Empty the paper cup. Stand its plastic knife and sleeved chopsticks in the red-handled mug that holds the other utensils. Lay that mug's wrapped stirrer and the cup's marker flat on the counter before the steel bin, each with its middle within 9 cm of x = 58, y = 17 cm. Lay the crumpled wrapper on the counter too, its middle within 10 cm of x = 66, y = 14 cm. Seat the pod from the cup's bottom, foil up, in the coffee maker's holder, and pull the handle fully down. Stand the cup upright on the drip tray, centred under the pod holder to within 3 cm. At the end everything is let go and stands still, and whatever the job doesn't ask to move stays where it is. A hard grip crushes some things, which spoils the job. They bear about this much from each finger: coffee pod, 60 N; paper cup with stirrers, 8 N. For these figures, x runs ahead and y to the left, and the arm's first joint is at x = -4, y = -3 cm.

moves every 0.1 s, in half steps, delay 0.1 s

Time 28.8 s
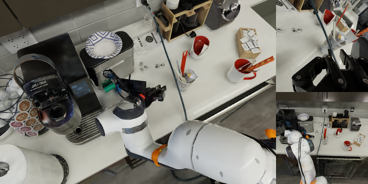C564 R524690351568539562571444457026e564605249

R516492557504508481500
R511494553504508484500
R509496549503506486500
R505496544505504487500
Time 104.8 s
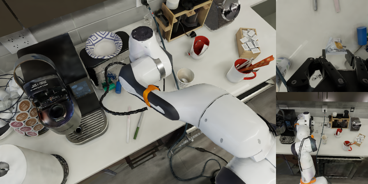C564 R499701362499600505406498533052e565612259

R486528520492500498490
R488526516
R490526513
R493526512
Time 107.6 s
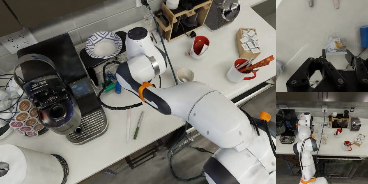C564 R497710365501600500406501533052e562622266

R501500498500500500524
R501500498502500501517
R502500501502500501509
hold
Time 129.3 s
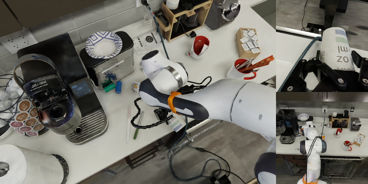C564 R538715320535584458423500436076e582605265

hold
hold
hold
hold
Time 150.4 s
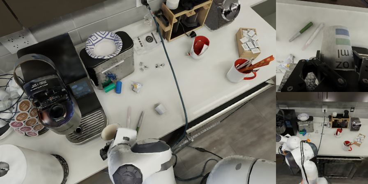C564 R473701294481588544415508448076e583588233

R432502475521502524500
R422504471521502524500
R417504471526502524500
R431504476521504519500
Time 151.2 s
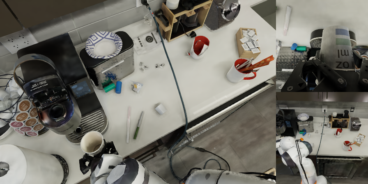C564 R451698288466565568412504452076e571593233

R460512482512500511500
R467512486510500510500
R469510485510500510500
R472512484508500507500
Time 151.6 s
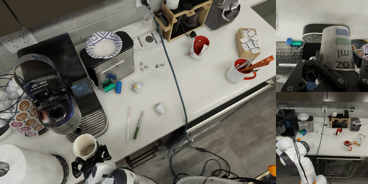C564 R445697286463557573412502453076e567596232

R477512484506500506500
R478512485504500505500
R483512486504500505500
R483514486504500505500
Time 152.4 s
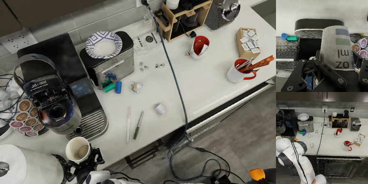C564 R438696285460548578411501454076e561599232

R503514490
R503514490
R503514490
R505512491
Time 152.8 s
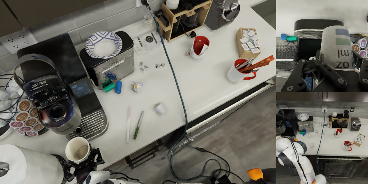C564 R438697284460547578411501454076e561599232

R506508494
R505504496
R504502498
R504500498
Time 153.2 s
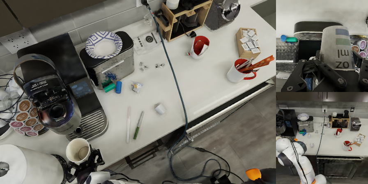C564 R438698284460548578411501454076e560600232

R504500498
R503498499
R504496500
R503496502
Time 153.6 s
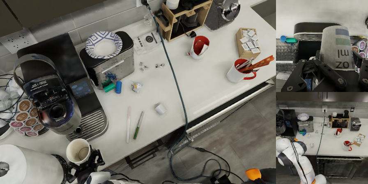C564 R438699283460548578411501454076e560600232

R503494502
R491494527
R478492554
R477492556
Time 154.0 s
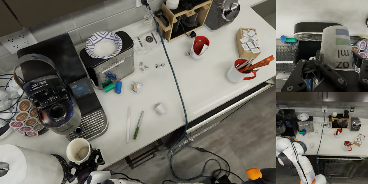C564 R438699285460548578411500454076e561600232

R465494570498500499500
R454502577
R454508561
R449514565
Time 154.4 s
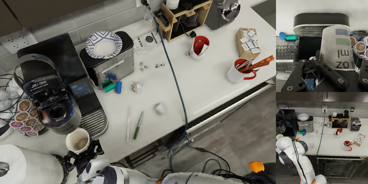C564 R436696294459548578411499454076e560601235

R447518564
R451518553
R454520552
R457520547
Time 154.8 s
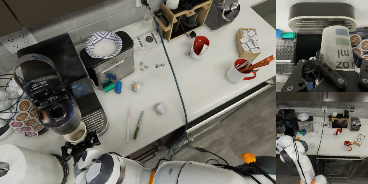C564 R433696302459548578411499454076e558604238

R457520542
R461518535
R466520531
R468520528
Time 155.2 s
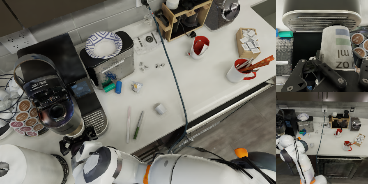C564 R430697307459548578411499454076e556607240

R471522527
R473522524
R476526518
R479528513
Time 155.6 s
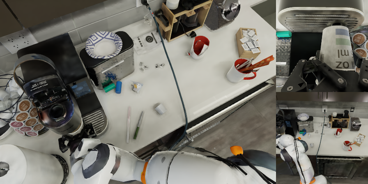C564 R428698310459548578411499454076e554609242

R481526510
R482522511
R483516509
R483512509
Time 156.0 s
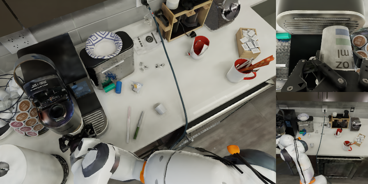C564 R428700310460549578411499454076e553611242

R483512509
R483512509
R484512507
R488510505
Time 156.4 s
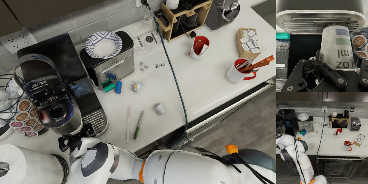C564 R427700311460548578411500454076e553611243

R494506503
hold
hold
R502498497
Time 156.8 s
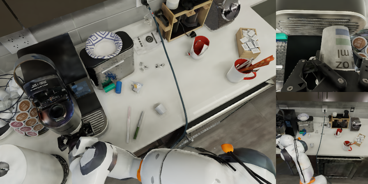C564 R425702312460549578411500453076e551613244

R502498497
R505498496
R504500498
R505500499
R505500499
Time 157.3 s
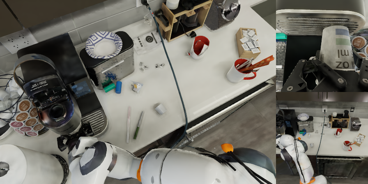C564 R425701311459549577412500453076e551613244

R505500499
R505500499
R504498498
R504498498
R504498498
R504498500
R504498500
R504498500
R504498500
R504498500500502500512
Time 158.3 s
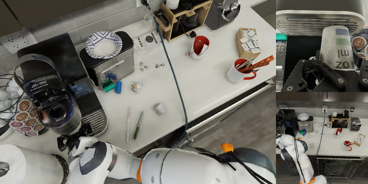C564 R425702311460549577411500454076e551613244

R504498500500502500512
R504498500500502500510
R503498499
hold
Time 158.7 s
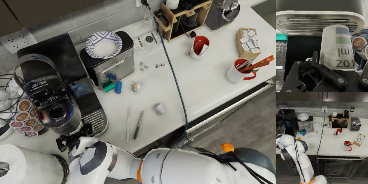C564 R425701311460549577411500454088e551613244

hold
hold
hold
hold
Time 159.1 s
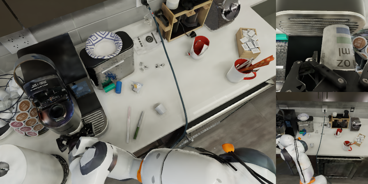C564 R426701311460549577411500454088e552613244

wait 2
R506500485
R513500473
R526498450
R536492433
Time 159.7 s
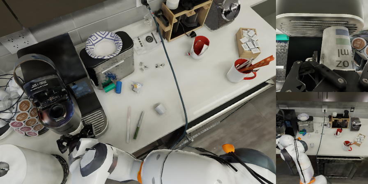C564 R426702310460550577411500454088e552613243

R549488422
R558482418
R552482438
R565486468490500497500
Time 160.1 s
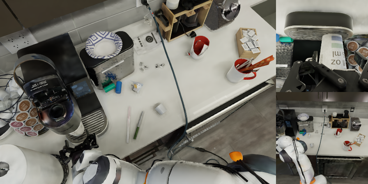C564 R431701298461550577411502454088e555607239

R577492494478498490500
R587498522469496485500
R591498538465494480500
R575498538469492485500
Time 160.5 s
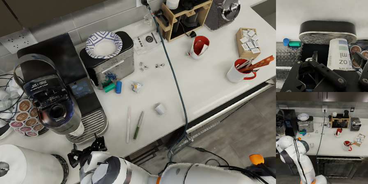C564 R440701296464557574411503455088e561601237

R572500539468492484495
R570504535468492484495
R558504528471492486500
R560500532471492486500
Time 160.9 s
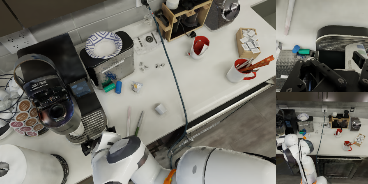C564 R454702304471574561412505453083e570596240

R565500535469490485500
R554498531472492489500
R560498537472492489496
R562498540470492488500
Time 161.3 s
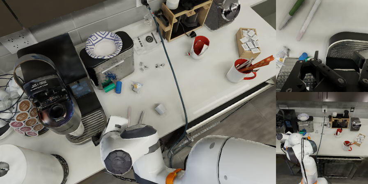C564 R464703309478585548414506450083e575594242

R554498535475492488500
R561496542474494485500
R566496545472494484500
R555494541474496485500
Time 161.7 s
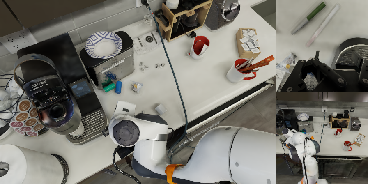C564 R475705314484593534416505446079e579593245

R556492551474496485496
R556492555472496484500
R545494551476496486500
R546496556474496485500
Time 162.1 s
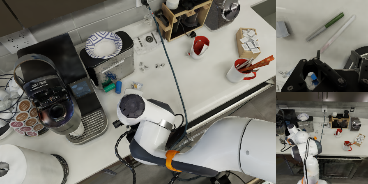C564 R487705319493598520418506443074e582593247

R549502560470496483500
R538504559473498487500
R540506567470498488492
R544508571469498487492
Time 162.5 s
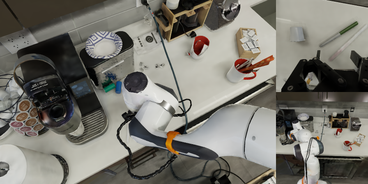C564 R497705324503600506420506440073e583595251

R537508565473500487494
R540510571473500487500
R540512571473500487500
R540512571473500487500
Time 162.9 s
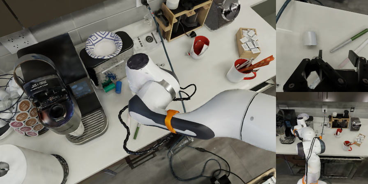C564 R506705328511599493422505438066e583599257

R524510562482502492500
R517512558485504494500
R514510552488504493500
R515508550490504494500
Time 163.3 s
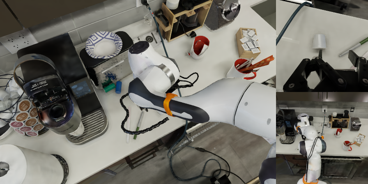C564 R513706333519596481423502436066e582605264

R515508550492504493500
R513510549494504494500
R512510548494504494500
R511510545496504495500
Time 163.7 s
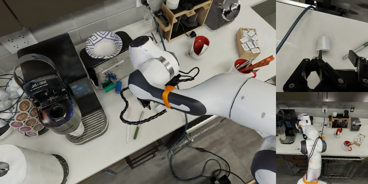C564 R516705335522594475424500435066e580609268

R511510545496504495500
R511512545497504494500
R506510542500504496500
R502512540
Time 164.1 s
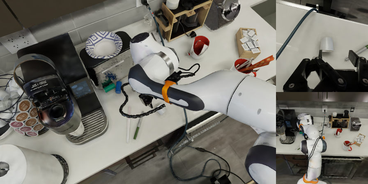C564 R518706337524593471424499435066e580611270

R500512537504504498500
R499510534505504496500
R500508532505504496500
R499508534505504496500
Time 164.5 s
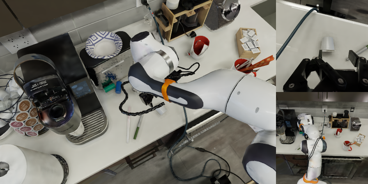C564 R519706337524592470424498435066e579613271

R500508532506504497500
R499506525505504499500
R500502516
R499498509
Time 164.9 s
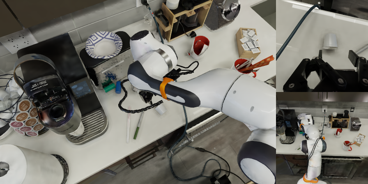C564 R519707340524592470423499436066e578615272

R500496504
R500496500
R502498497
R502498497
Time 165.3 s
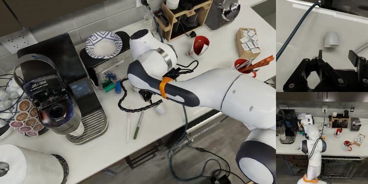C564 R518707342524593472423501436066e578616273

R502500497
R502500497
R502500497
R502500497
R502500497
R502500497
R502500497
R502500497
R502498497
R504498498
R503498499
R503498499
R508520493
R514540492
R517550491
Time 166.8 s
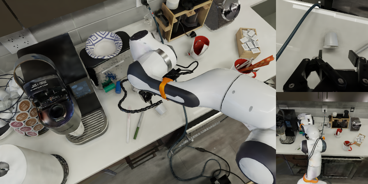C564 R518708341525593471423501436066e578616273

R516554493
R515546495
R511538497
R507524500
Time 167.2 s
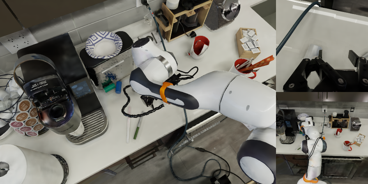C564 R521716339525592470423501436066e579616273

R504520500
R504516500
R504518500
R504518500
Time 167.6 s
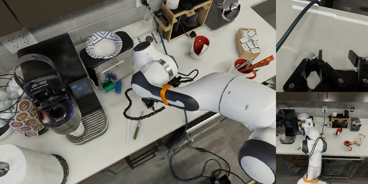C564 R522719338525592470423501436066e579615273

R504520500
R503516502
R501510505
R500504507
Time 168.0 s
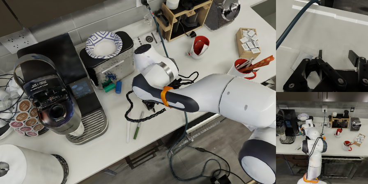C564 R523722337525592470423501436066e579615273

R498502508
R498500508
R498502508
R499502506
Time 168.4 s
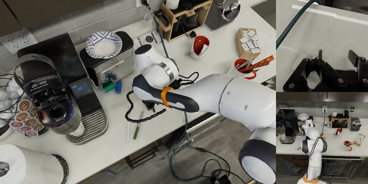C564 R523722337525592471423501436066e579615273

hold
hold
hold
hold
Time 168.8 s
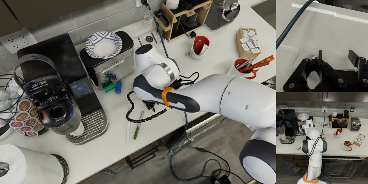C564 R522722338524593472423501437066e580614273

hold
R497472501
R494444503
R498434508500492500500
R503434511500486500500
R506450510502470501500
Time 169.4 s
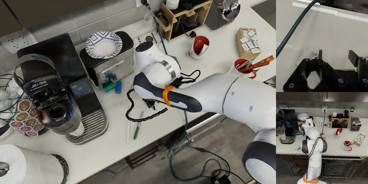C564 R523717339524593474423502436066e580612271

R506468510502458501500
R508482507503450502500
R507490504502448504500
R508494507504446505500
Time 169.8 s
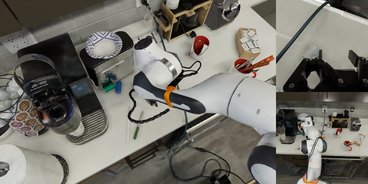C564 R524711342527594481435503424066e581609269

R509494508506446506500
R513494510506446506500
R516492509506444506500
R517492510506444506500
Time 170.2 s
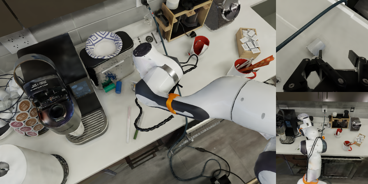C564 R525711344529595492456506410066e582606266

R517492510506444506500
R517492510506446506500
R517492510506446506500
R517492510506446506500
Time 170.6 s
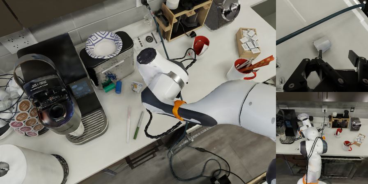C564 R527710346527596502477509403066e585602263

R516492512508444507500
R515492511508446507500
R515492511507448504500
R510492506505460503500
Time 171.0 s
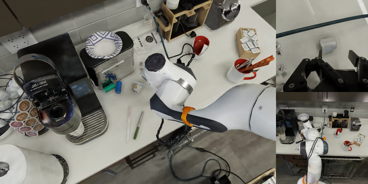C564 R529710349522597513502513401066e588598259

R510492506505460503500
R508492509504458505500
R507492508505464503500
R505492507503476502500
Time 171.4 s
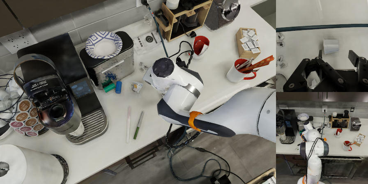C564 R531710350517596520521516404066e591595256

R501492503502486501500
R495492501500490500500
R494494503499492502500
R493494505499494502500
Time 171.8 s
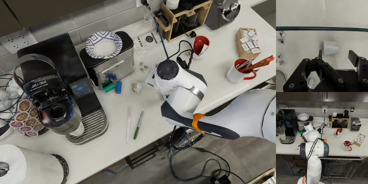C564 R532709350515596523529518406066e592594254

R495496504
R497498505
R496498502
R496498502
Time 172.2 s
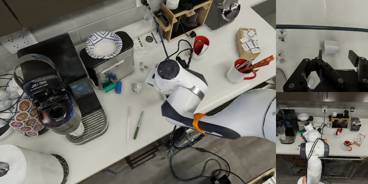C564 R532709351514596523531518407066e593594254

R496500502
R496500502
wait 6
R501526505
R504544509
R505552512
